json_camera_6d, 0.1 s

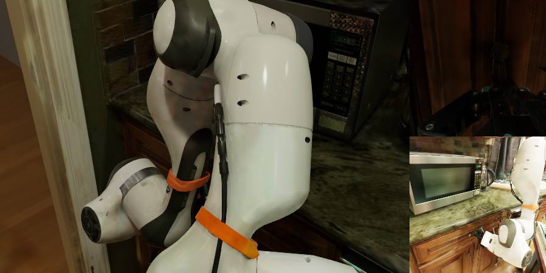R 4 150 1183, 64 -4 77, -28 92 28, 12. Camera 671, 0 -82 -57
{"arm": {"position": [0.004, 0.150, 1.183], "rotation": [0.717, 0.393, -0.576, -0.277, 0.919, 0.281], "gripper": 0.012}}

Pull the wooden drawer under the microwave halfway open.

{"arm": {"position": [-0.001, 0.152, 1.177], "rotation": [0.718, 0.394, -0.575, -0.292, 0.919, 0.265], "gripper": 0.000}}
